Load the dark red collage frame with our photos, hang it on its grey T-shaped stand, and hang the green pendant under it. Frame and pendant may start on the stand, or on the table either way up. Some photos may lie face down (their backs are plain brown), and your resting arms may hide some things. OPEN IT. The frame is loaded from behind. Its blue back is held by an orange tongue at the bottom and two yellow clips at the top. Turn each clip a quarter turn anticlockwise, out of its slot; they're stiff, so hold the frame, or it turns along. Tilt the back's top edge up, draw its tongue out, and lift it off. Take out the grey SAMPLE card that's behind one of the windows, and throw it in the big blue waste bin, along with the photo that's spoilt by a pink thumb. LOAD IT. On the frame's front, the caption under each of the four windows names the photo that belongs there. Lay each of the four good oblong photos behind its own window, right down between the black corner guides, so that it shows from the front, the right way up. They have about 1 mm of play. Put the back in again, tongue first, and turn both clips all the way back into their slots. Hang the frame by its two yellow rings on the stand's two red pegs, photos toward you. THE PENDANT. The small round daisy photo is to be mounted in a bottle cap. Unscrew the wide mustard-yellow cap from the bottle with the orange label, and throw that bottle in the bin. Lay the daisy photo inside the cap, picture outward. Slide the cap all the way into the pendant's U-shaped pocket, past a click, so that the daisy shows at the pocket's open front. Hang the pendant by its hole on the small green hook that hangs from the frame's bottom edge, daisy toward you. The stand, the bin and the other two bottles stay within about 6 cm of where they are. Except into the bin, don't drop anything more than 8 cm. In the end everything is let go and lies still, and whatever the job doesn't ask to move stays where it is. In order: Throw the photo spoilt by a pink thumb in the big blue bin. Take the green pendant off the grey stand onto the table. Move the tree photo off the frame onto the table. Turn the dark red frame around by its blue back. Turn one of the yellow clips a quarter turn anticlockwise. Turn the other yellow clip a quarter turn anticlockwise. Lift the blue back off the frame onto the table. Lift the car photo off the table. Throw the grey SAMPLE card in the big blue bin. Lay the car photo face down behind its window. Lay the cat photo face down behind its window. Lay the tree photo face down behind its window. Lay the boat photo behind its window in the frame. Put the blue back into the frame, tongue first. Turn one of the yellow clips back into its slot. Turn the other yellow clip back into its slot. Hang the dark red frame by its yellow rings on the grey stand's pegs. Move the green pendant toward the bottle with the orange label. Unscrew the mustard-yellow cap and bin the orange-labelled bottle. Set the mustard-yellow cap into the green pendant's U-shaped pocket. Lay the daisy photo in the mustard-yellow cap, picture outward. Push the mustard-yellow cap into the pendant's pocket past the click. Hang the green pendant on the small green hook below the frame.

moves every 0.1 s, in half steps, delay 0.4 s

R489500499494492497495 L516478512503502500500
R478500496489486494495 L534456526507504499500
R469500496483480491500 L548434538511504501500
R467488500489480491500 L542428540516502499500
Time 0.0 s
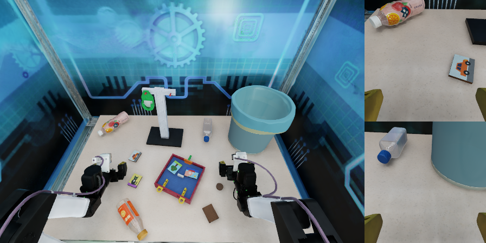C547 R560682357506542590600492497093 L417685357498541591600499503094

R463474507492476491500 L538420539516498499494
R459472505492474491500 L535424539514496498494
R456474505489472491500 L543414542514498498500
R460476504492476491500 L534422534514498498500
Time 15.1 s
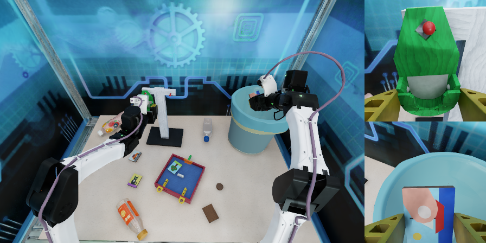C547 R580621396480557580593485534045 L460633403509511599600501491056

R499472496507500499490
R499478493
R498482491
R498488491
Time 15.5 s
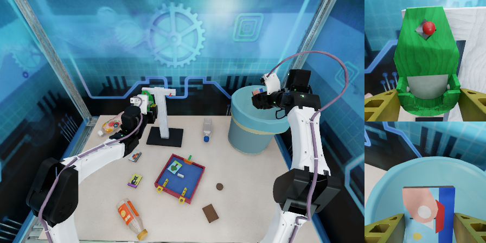C547 R583618397483554583594483530045 L460633403509511599600501491056

R498492491
R498492491
R496494493
R497498494
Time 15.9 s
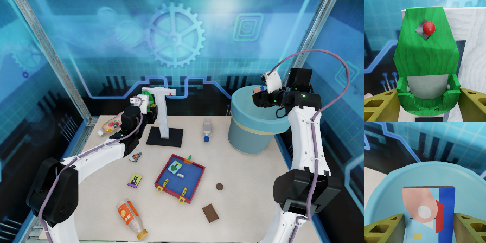C547 R583616398484552584594482529045 L460633403509511599600501491056

R497504497
R497508500
R497510500
R497510500
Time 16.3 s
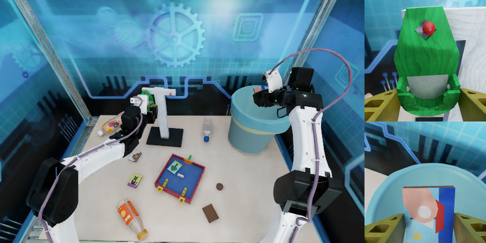C547 R583614397484551585594481529045 L460633403509511599600501491056

R497510500
R497510500
R499508501
R499508501
R499508499
R499506501
R499506501
R499506501
R499504501
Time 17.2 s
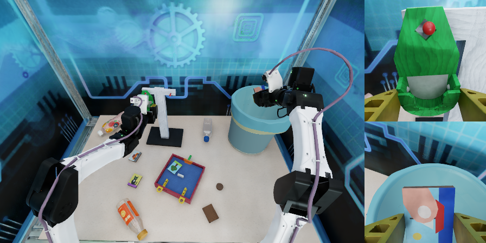C547 R583614397484551584594481529045 L460633403509511599600501491056

R500504503
R499504501500500500530 L501498499
R499504501500500500530 L503498497
R500504503500500500526 L502496496
R500504503 L502496493
L502496490
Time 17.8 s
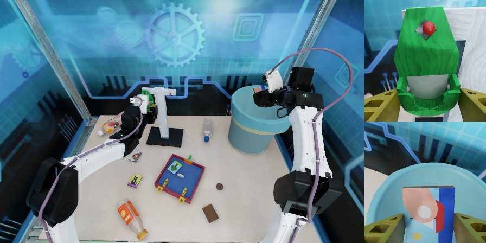C547 R583615397484552584594481529046 L460633403509511599600501491056

R500504503 L502496487
R500504503 L502498485
L502498482
L501502480
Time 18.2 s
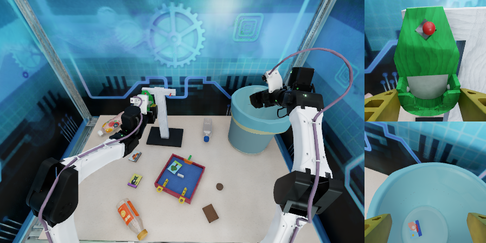C547 R583615397484552584594481529073 L460633403509511599600501491056

L500506479
L498508477
L498508477
L498508480
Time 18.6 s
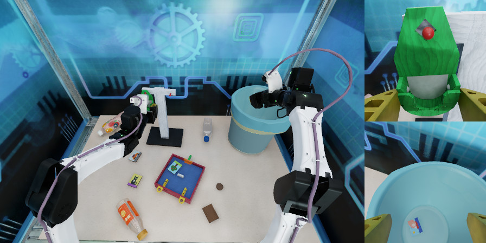C547 R583615397484552584594482529073 L460632402509511599600501491056

L498508483
L498508486
L498508486
L499508487
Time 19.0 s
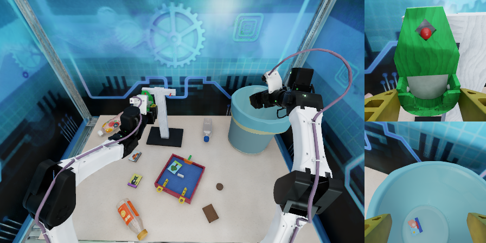C547 R583615397484552584594482529073 L460631401509511599600501490056

L498508486
L499506490
L499504496
hold
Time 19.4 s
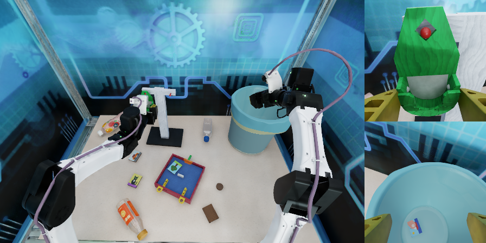C547 R583615397484551584594481529073 L460632400510511599600501490056

hold
hold
hold
hold
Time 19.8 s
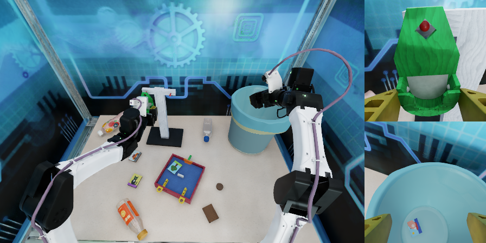C547 R583615397484551584594481529073 L460632399509511599600501491056

R491488473497498500500 L499502484
R483474448494496497500 L499502469
R478466434494494497500 L499500463
R457476426492492494500 L496494463497500500490
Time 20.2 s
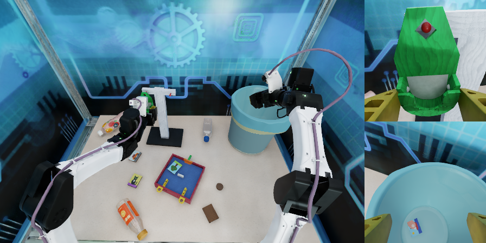C547 R583615397484551584594481529073 L460632399509511599600501491056

R437498427489488494500 L489496467496500498490
R423526435483486493500 L483506464492500500490
R434532454483488493500 L486514472489500499490
R440538460482490492500 L481532476479500503490
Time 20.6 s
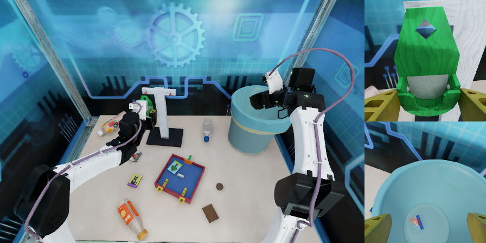C547 R582614393484553583594481530073 L460634395509513599600502491056

R444538459483492491500 L476550479467502505490
R435540451483492491500 L467568476459502508490
R446524455489494491500 L470568479460504506490
R447520459491494490500 L467574478459504508490
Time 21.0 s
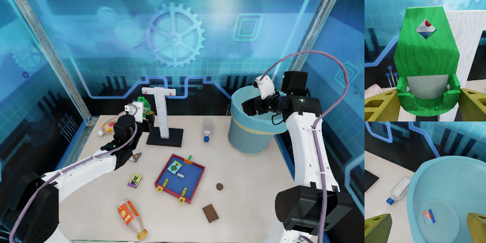C547 R571616386478557579591482538073 L458631389509512599600501491056

R448524463492494488500 L466578474456506508490
R438534464491494490500 L465582470452506506490
R450524472493494490500 L472570472459506505490
R454522476495496491500 L470568470457506503490
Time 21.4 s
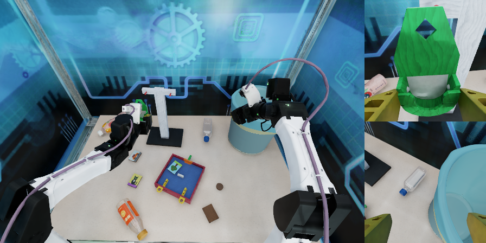C547 R559624380475564573588483545073 L454634386508524597600502491056

R454522479496498490500 L469568469457506503490
R442532474493496490500 L464568466455506503490
R452522479496496493500 L470554470460506501490
R454522482496498493500 L472550469460506501490
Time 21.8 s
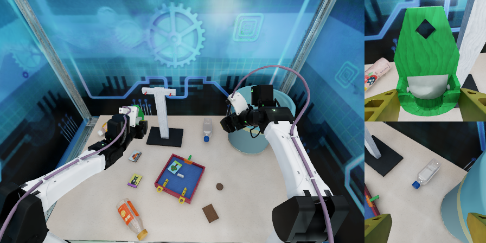C547 R550630376473569567584483551073 L450641383508537593599503490056

R457526482495500491500 L473546467460506501490
R447534480492498491500 L469542466457506501490
R454528482493498493500 L475530472465506500490
R458534487490498492500 L475534472465506500490
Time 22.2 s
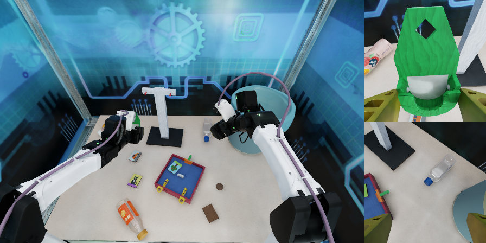C547 R539638373472574561580483558073 L445650379508553584599504488056

R458546489488498492500 L473542467462506502490
R447562486483496491500 L468548464457508503490
R455566489483498491500 L473544470462508502490
R457578491479498489500 L473550467457508503490
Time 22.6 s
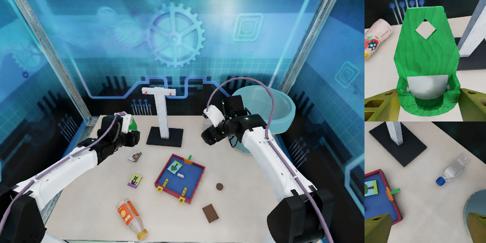C547 R530643369471577557576482562073 L440654376507564576599503488056

R457580491479498489500 L473562465455508503490
R448584487478496488500 L469570460450510505490
R458572487481496491500 L473570465453508505490
R460572485481498491500 L474570462452510506490
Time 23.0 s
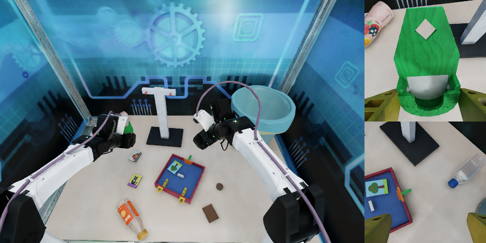C547 R522648367470580552572484567073 L435657373507572569599502487056

R460574485479498489500 L474568459450510505490
R449584482476496489500 L468570456449510503490
R456576484479496489500 L472564458453508502490
R457568485481498491500 L473566455450508502490
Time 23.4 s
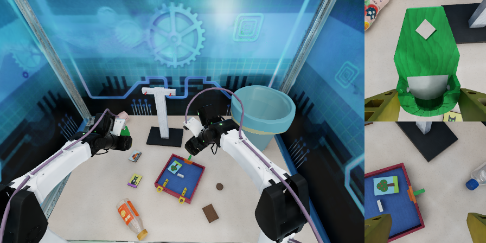C547 R514656365470584545569486571073 L431661370506580559599503487056

R457560485482498492500 L473564452450508502490
R447566483482498492500 L469566450448508502490
R457558485485498492500 L474560451452508500490
R456558484485498492500 L474560448449508500490
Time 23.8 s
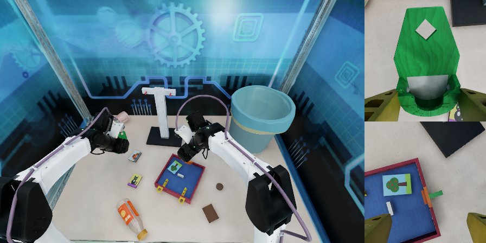C547 R506667362471589535565491575073 L427667368504588547599504485056

R453558486483498493500 L473560443448508499490
R444564486483498493500 L468564443445508499490
R454558485483498493500 L473558443449506497490
R472538487488500495500 L468564435441506500490
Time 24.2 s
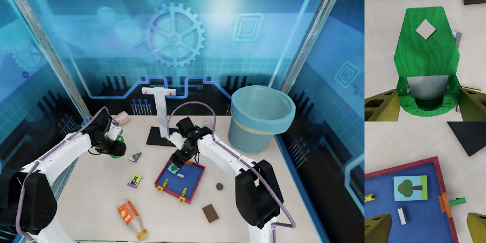C547 R499676359472592528562495578073 L422673365502594535599504484056

R489518494492502497500 L461570427435506500490
R497506500494504497500 L468560432442506498490
R497506500494502497500 L464564425439506498490
R499508499494502497500 L468556426441506500490
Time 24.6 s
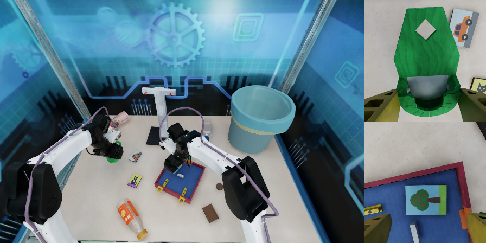C547 R491684356474594522560498580073 L417678363500598522598504482056

R499510496494502497500 L470554430443506500490
R502514493493502495500 L474546432448504499490
R502514490493500495500 L481542434455504498490
R503510489493500495500 L486538443462502499490
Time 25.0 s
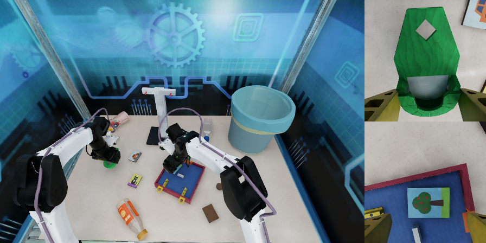C547 R490684357473594522560499580073 L412686359499600504598502480056

R503504489 L490538447466502498490
R503500494 L490534447466502498490
R503500497 L491538449468502497490
L491542449469502498490
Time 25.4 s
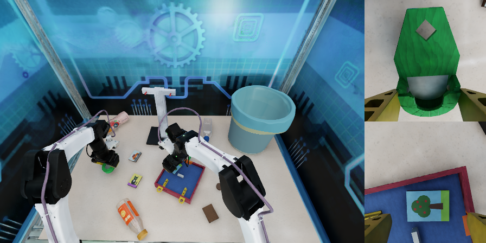C547 R490685357474594521561499579073 L410691357498600495598501479056

L491546449469500498490
L491550449469500498490
L491550451469500498490
L492544453470500497490
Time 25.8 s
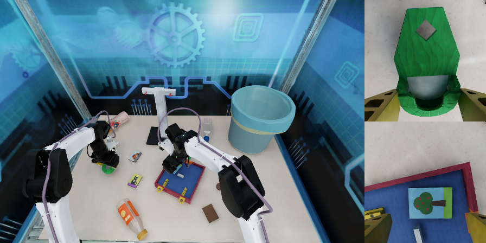C547 R490685356475595519561500579073 L410692357498600494598500478056

L492538453472500499490
L492534453472500499490
L491532451470500497490
L491532451470500497490
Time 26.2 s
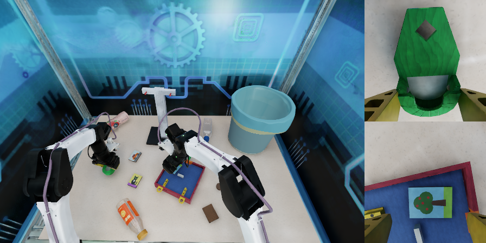C547 R490685356475595519561500579073 L410695356498600493598500478056

L493532450470500497490
L495526453473500497490
L498510459479500498490
L502498463482502498490
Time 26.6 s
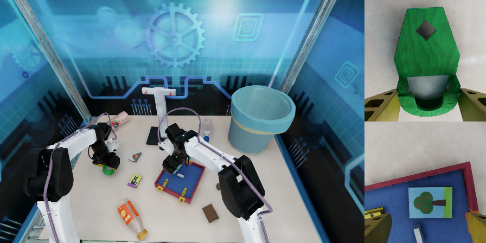C547 R490685356475595519561500579073 L409696356498600493598500478056

L502498463483500499490
L501498472487500498490
L501498483493500498490
L500498492
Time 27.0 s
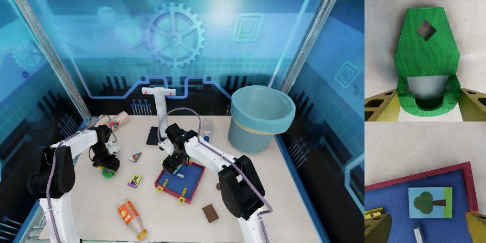C547 R490685356475595519561500579073 L408699354498599487598499478056

hold
hold
hold
hold
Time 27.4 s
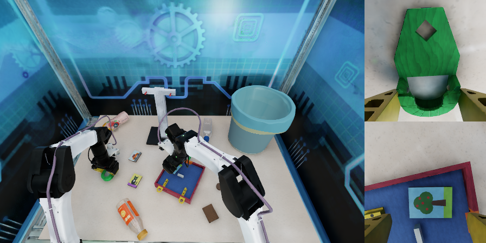C547 R490685356475595519561500579073 L408699351498598481598497478056

R500518503504500502500 L503500503500500500520
R497532506 L503500503500500500520
R498534507506500503500 L501500504503500500518
R495526512507500505500
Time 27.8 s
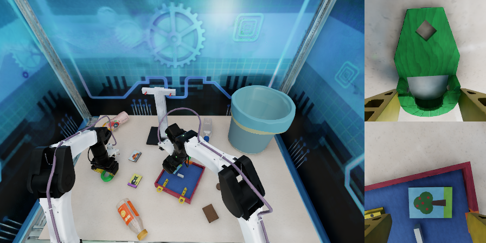C547 R490685356475595519561500579073 L408699350498598480598497478056

R492524515507500505500
R492524512506498503500
R492520510
R495522507
